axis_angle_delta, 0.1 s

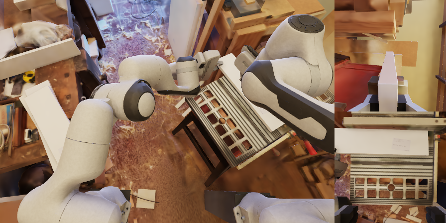R 400 -215 265, -1 -1 -100, -84 -55 1, 77. L 669 -183 19, 27 -95 -12, 7 -11 99, 15. Camera 72 62 852, 37 2 -93, 4 -100 0

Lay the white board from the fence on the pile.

right position: 0.0 0.0 0.0; rotation: 0.59 -0.74 0.31 0.1; gripper: 7.8
left position: -0.8 2.2 3.4; rotation: -0.51 0.72 -0.47 2.9; gripper: 0.0
